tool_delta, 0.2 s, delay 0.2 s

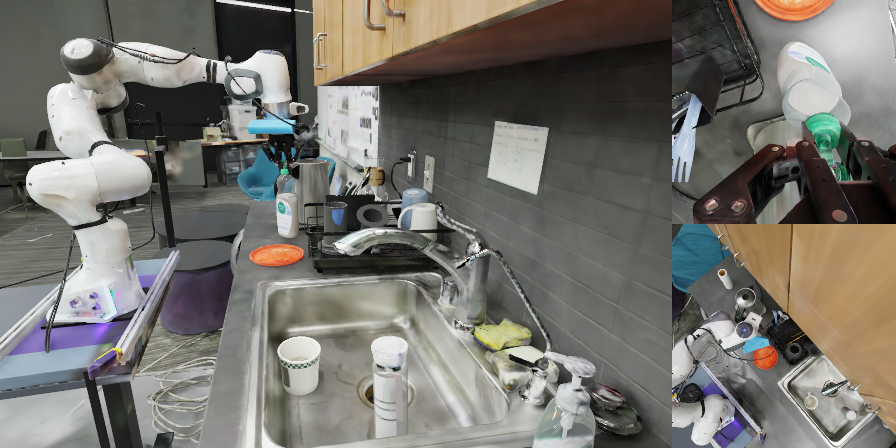R -160 200 1211, 6 98 18, -97 1 24, 24. Camera 556, 0 30 95, 100 1 0

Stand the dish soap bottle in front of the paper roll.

R498503483499502501476
